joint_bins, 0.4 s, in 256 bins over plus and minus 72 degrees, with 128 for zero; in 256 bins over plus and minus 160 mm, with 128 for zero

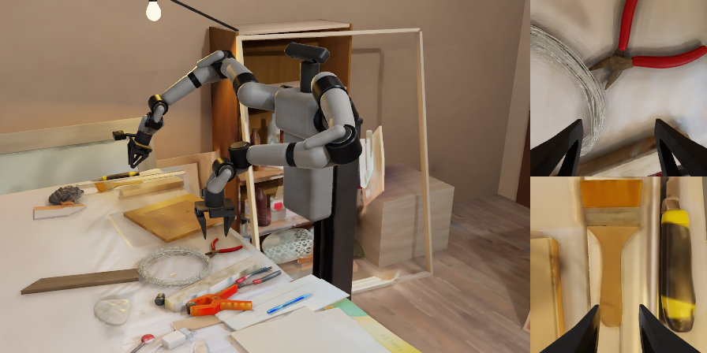R joints -15 107 -31 -98 91 31 -7, 395 -586 83, 40 -16 -90, -17 -98 9, 29. L joints -55 52 -66 -124 -21 43 -78, 442 109 80, 0 0 -100, -95 30 0, 56. Torso joints 704. Base. Camera 1192 1438 805, -53 -77 -34, -82 57 0

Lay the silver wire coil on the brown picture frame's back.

128 128 128 128 128 128 128 83 128 128 128 128 128 128 128 158 128 144 128 130
